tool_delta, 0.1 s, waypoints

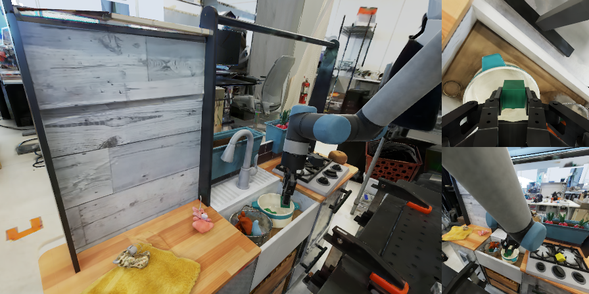R 253 425 586, -6 97 -24, -22 -24 -95, 27. Camera 429, 3 40 91, 100 -9 0

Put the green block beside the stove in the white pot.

R501493526500500500473
